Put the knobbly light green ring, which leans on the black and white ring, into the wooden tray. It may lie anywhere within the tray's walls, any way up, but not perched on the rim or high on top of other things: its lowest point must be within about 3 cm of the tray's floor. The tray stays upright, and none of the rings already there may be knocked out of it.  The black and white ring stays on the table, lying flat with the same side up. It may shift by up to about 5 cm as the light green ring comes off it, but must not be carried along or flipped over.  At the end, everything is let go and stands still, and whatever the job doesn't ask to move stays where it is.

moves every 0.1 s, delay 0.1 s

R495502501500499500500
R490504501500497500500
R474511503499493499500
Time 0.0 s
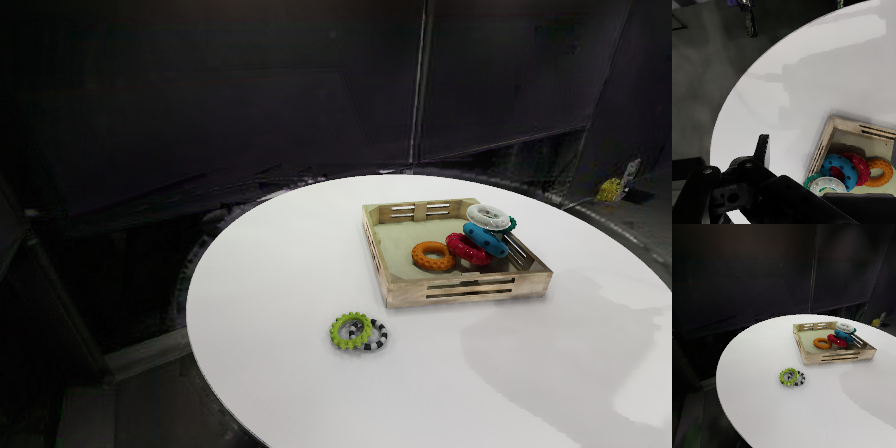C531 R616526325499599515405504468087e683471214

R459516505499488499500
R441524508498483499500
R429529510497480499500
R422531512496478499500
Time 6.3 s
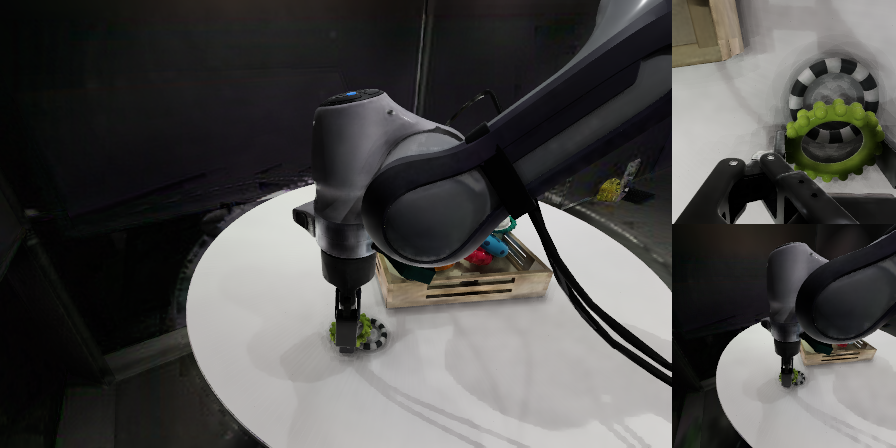C531 R503605338500600500495500400066e606488302

R503501499
R503501499
R503501499
R503498498
R502494498
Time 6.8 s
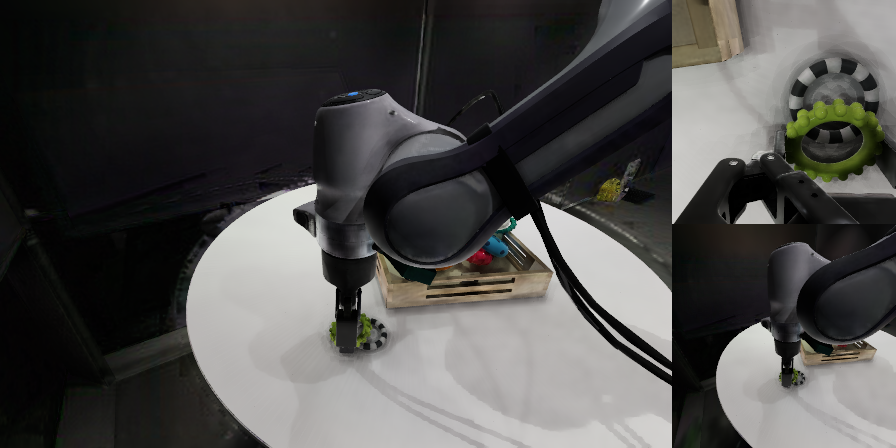C531 R503605338500600500495500400066e607488302

R501483498
R500472498
R503455504
R507442509
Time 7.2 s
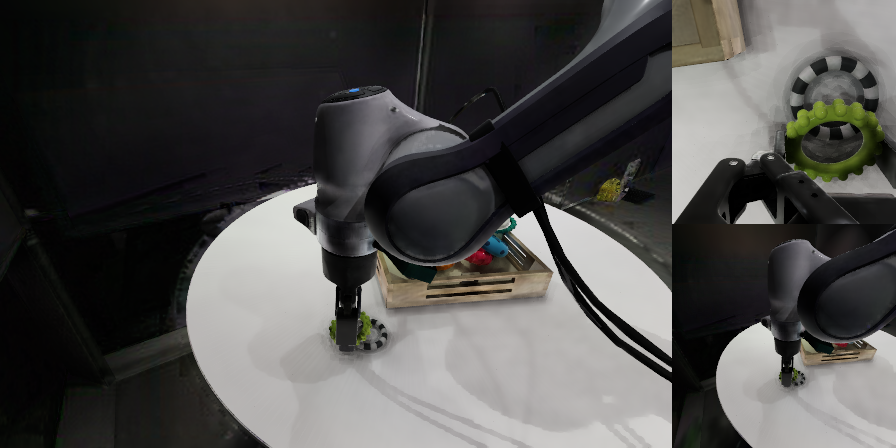C531 R503604338499600501495501400066e607487302

R519434524498507499490
R529433538497514499490
R539443552497523499490
R545454559496529499490
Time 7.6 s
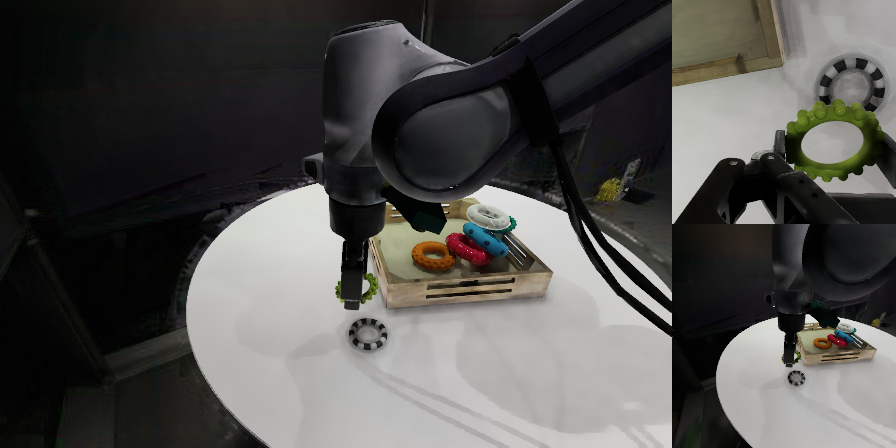C531 R508588347499600503486503401066e612481301

R547468561496533499490
R546477560496534500490
R544485559496534500490
R541489559495534500490
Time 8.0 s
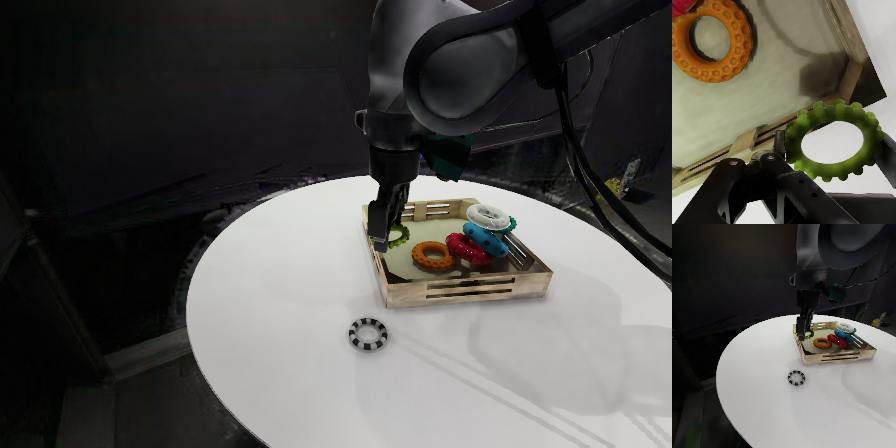C531 R523581369500600504454504411066e619477303

R539493559495534501490
R536495560495534501490
R530500556496532502490
R525504553496529502490
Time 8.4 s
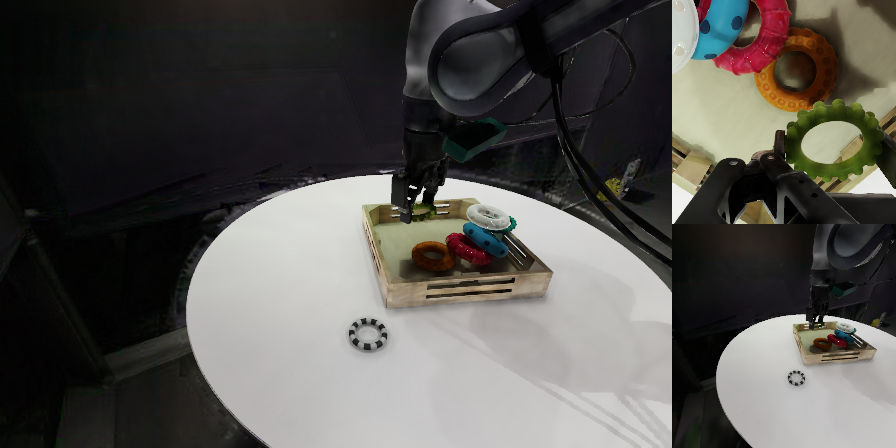C531 R539580389501600504426503433066e623478307

R518506545495525502490
R513507540495522502490
R507505532495518502490
R503504526495515502490
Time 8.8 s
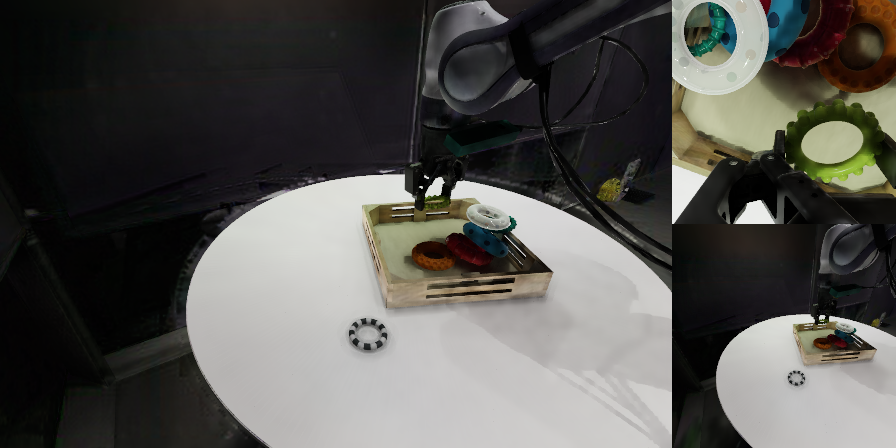C531 R550583403501600504411503455066e624482312

R498501518495510502490
R495499512495507501490
R492497506495504501490
R490495502496502502490
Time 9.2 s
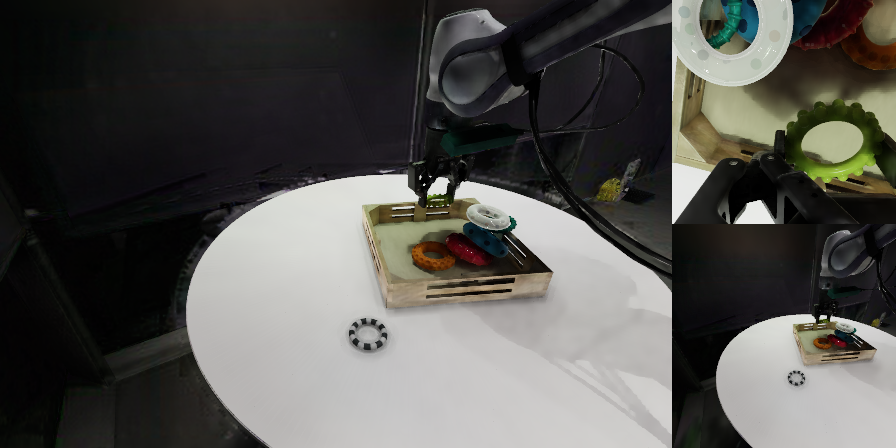C531 R553585409502600504406503465066e623485315

R489495500496501502490
R490494499496500502490
R490494499496500502490
R490495499496500502490
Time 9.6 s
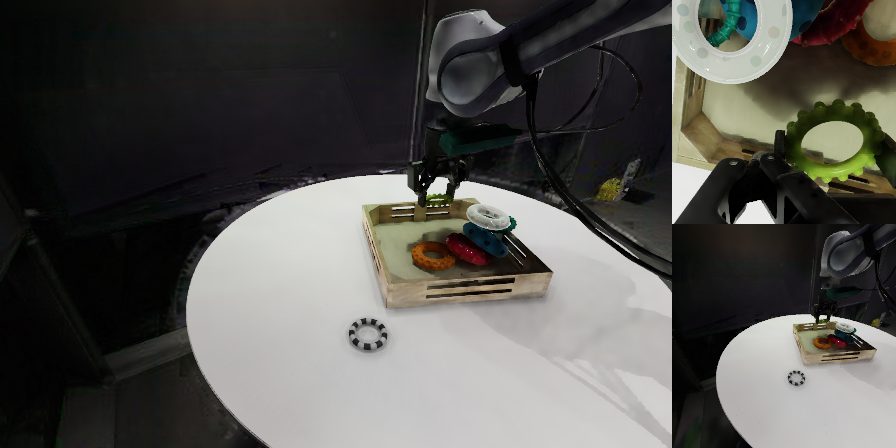C531 R553585410501600503406503466066e623486316

R491494500496500501490
R492494502
R494494503
R496496503
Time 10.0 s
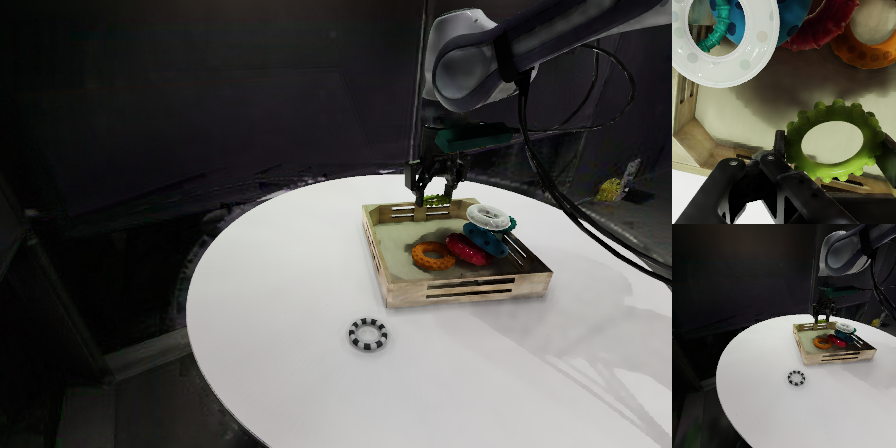C531 R551585409501600500405501468066e622487316

R499498502
hold
hold
hold
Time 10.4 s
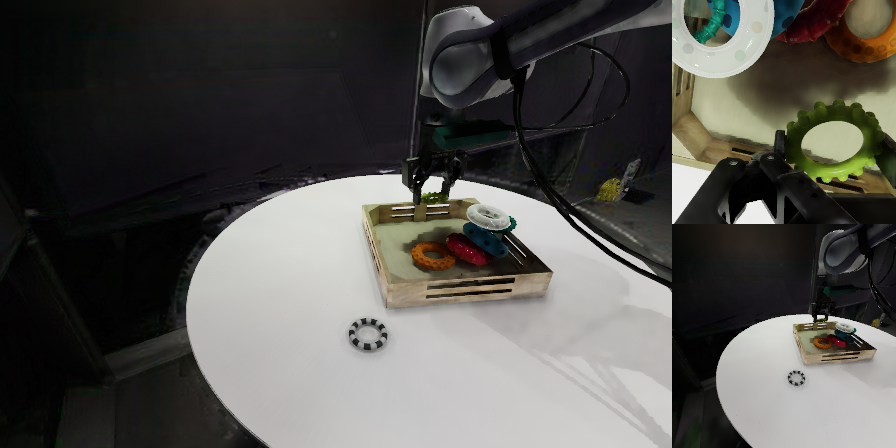C531 R550584410501600500406500467066e622489317

hold
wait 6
R500506499
R500513499
R498522500
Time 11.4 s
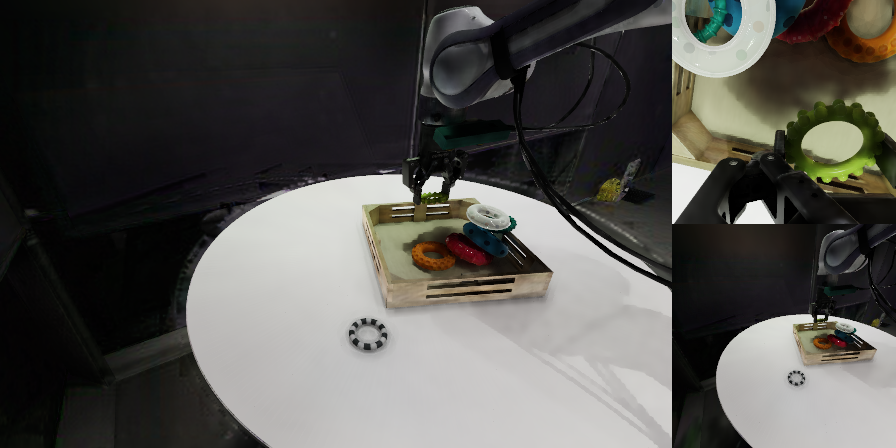C531 R550585410500600499406500467066e622489317

R497530500
R496534502
R495536504
R495534504503501502490
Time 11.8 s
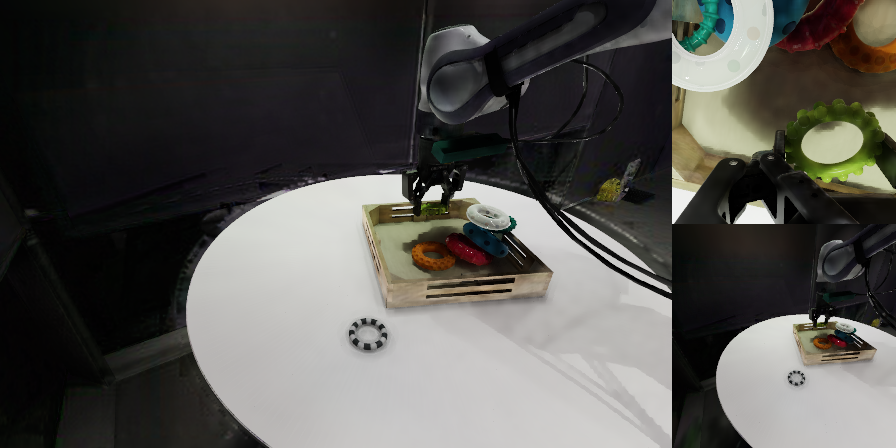C531 R550592409502600497406501466066e621492319

R496532504503501502490
R497526504503501501490
R498522504503501501490
R498516505503501501490
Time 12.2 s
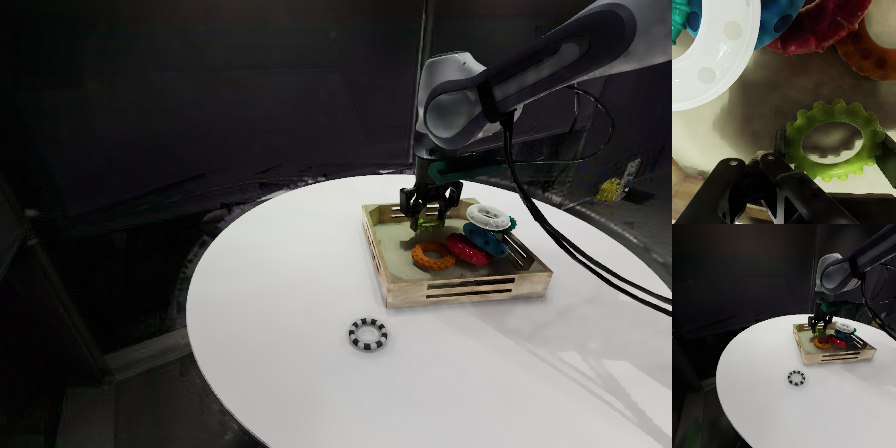C531 R550601409501600497406500466066e620495320

R499512505503501501490
R499508505503501501490
R499506505503501501490
R499504505503501501490
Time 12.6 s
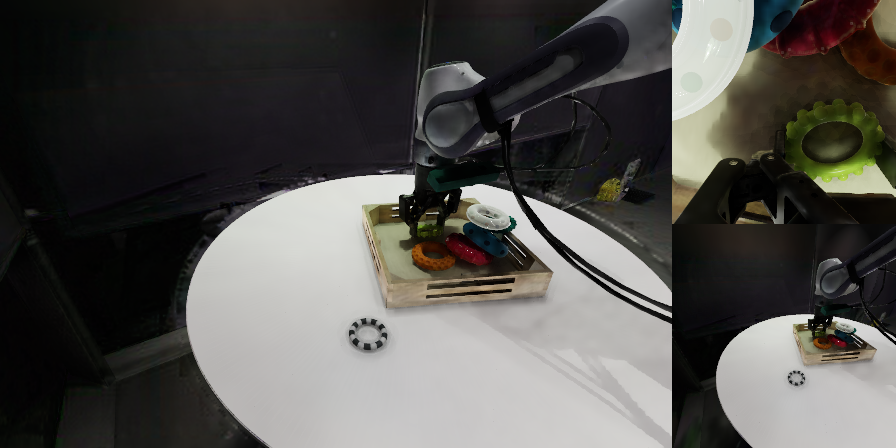C531 R549604409501600497406500466066e619497321

R499503505503501501490
R499503505503501501521
R499503505503501501521
R500503503503501500521
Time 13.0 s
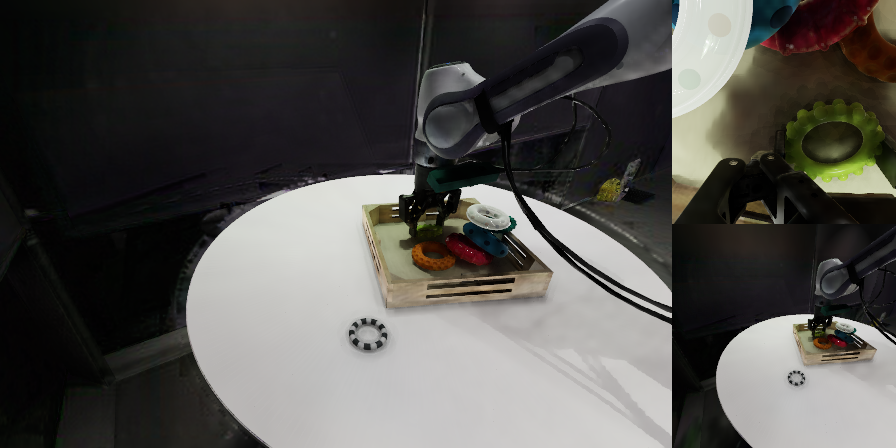C531 R549605409500600498406499466069e619497321

R501502502502501500514
R501501501501501499505
hold
hold
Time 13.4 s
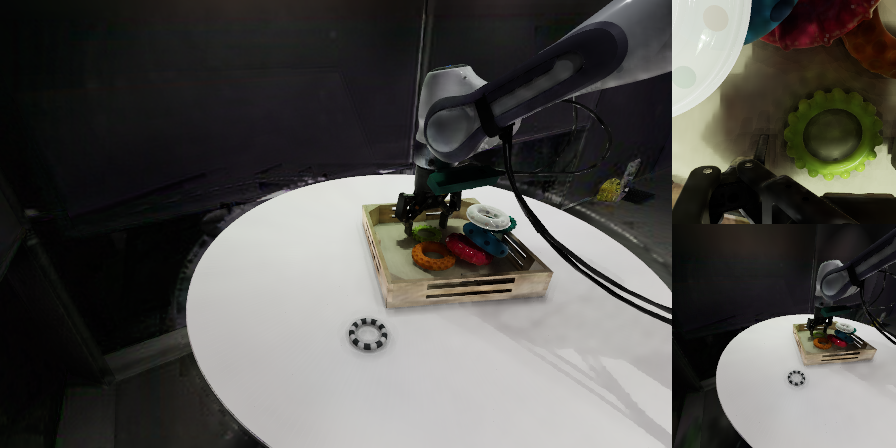C531 R549605410499600499406499467087e619497321

hold
hold
hold
hold
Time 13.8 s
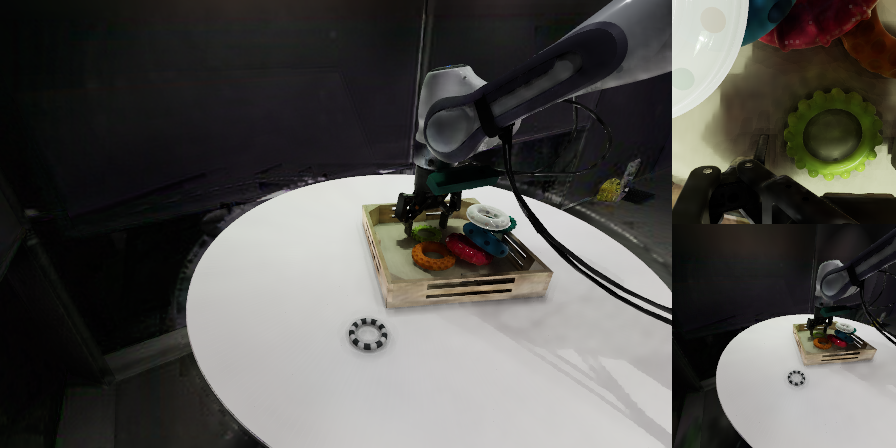C531 R549606410499600499405499467087e619497321

hold
R501495500
R501492500
R501481500
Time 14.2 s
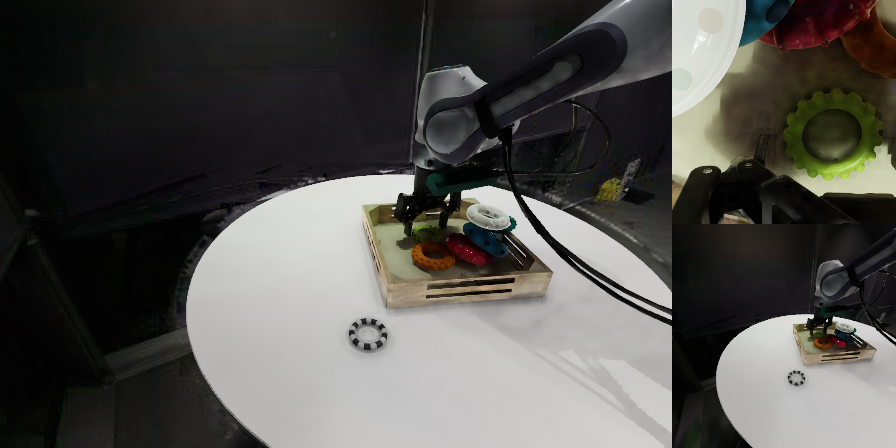C531 R549605410500600500406500467087e619497321

R501470500
R502455499
R502444497
R502440496
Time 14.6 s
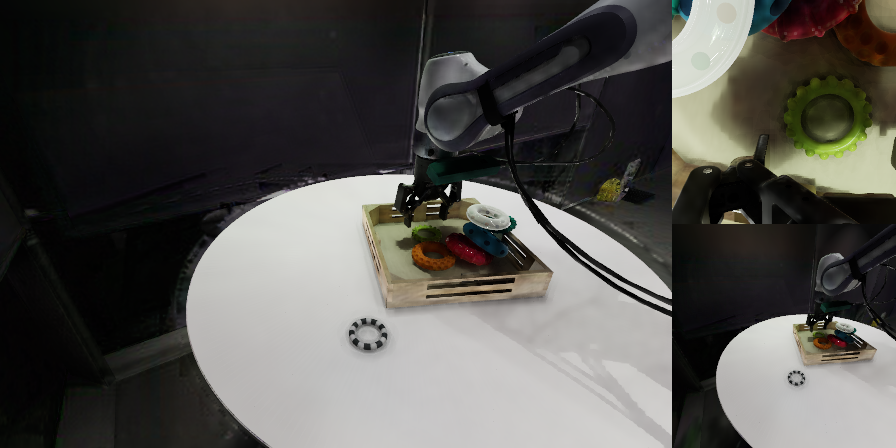C531 R549598411499600501406500467087e620494320

R502441495
R502450495
R501460494
R500473495
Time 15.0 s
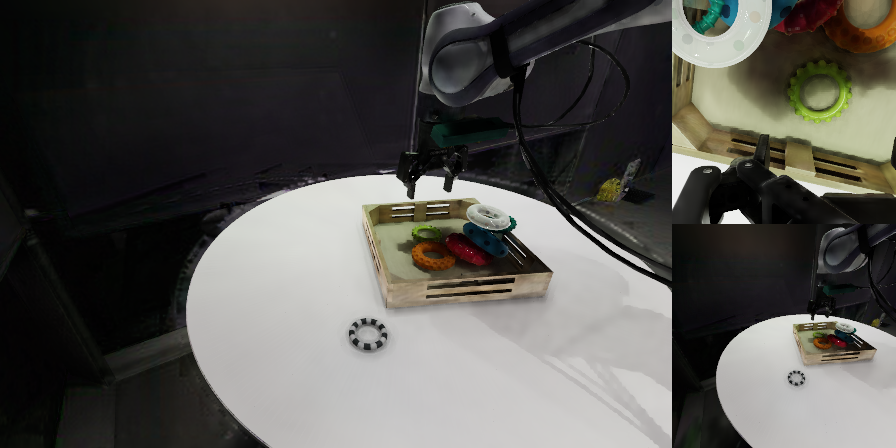C531 R549581411500600502405501468087e622488317

R500482495
R499490495
R499495495
R499496495
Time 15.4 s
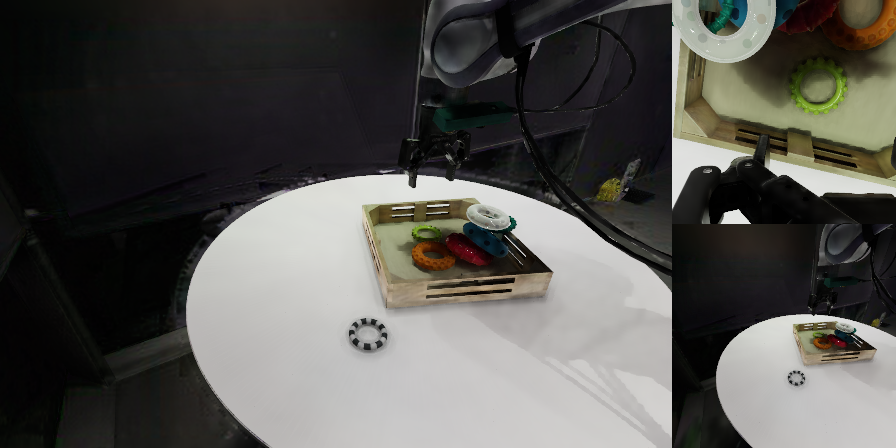C531 R549576411500600502405501468087e622487316

R499497495
R499497495
R499497495
R498497496
R497497497
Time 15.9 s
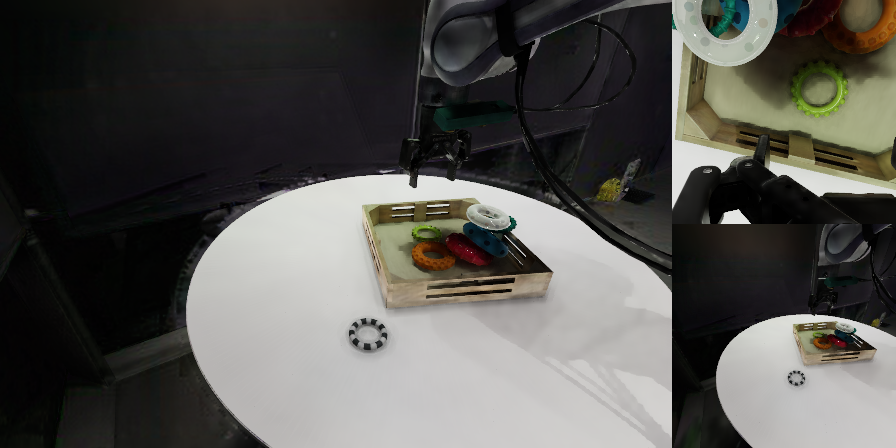C531 R550576411501600501405502468087e622487316

R497498498
R498500499
hold
hold
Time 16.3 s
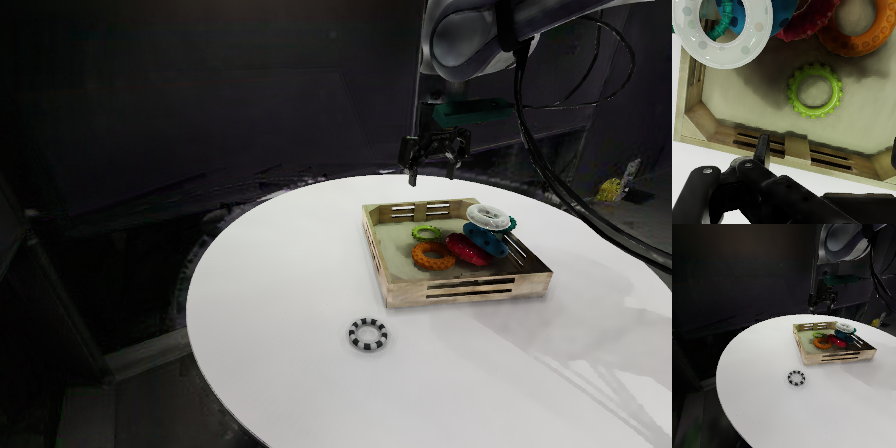C531 R549575410501600500405501468087e622487316

R500502501
R501502501
R501502501
hold
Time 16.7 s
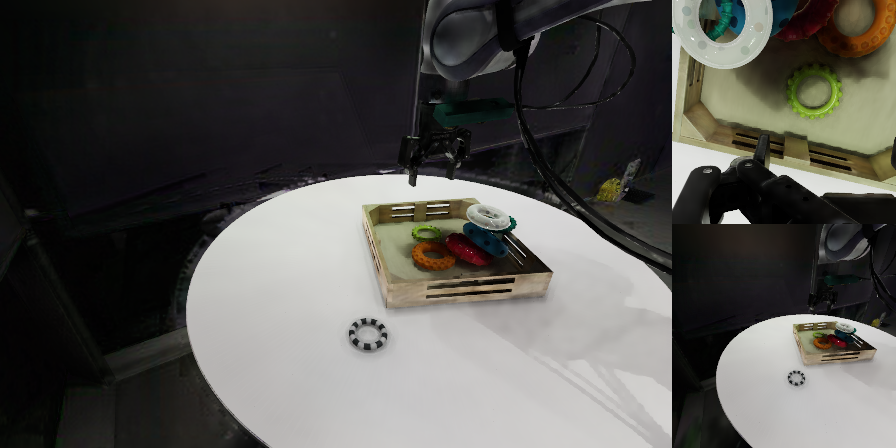C531 R549575410500600500406500467087e622487316

hold
hold
hold
hold
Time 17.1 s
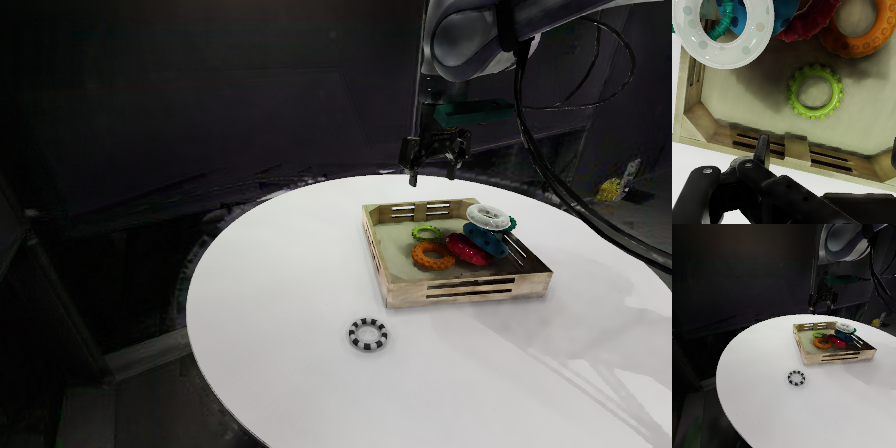C531 R549575410500600499406500467087e622487316

hold
hold
hold
hold
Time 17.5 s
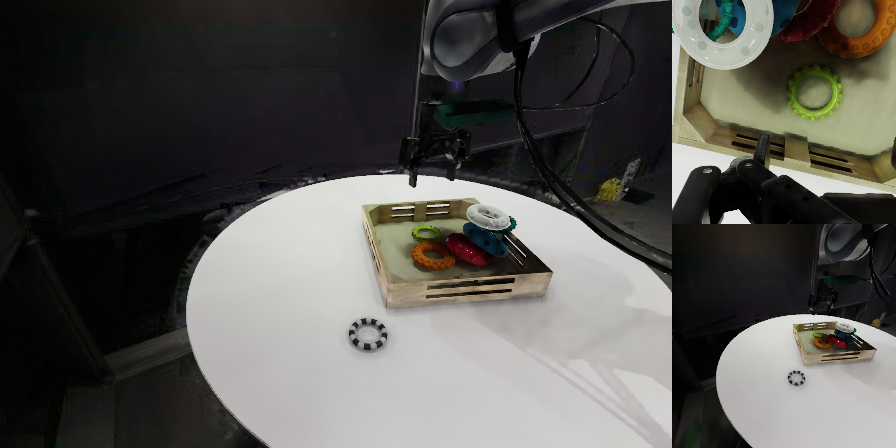C531 R549575410500600499406500467087e622487316

hold
hold
hold
hold
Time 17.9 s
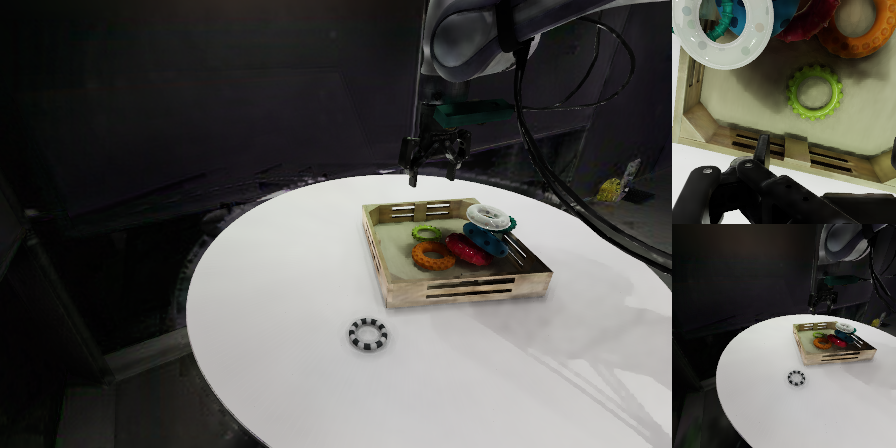C531 R549575410500600499406500467087e622487316

hold
hold
hold
hold
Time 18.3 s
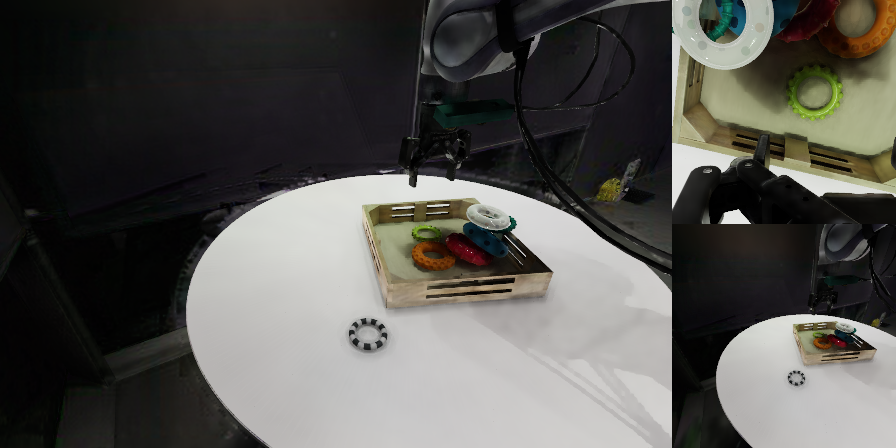C531 R549575410500600499406500467087e622487316

done
